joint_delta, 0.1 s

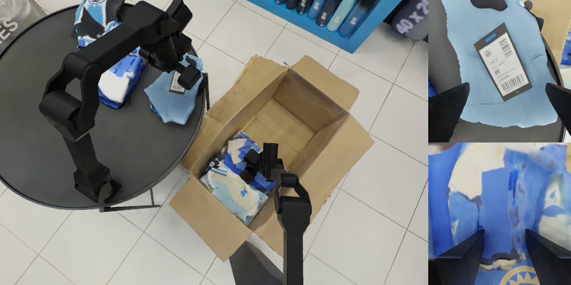R joints 29 177 102 1 -14 -46, 395 -46 -312, 13 34 -93, 97 -23 5, 43. L joints 1 117 99 -69 0 5, 402 317 104, 6 -1 -100, -7 -100 0, 86. Camera 147 0 753, 21 14 -97, 55 -84 0

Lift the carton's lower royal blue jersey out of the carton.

R500509507501501500501 L500500500500500500499
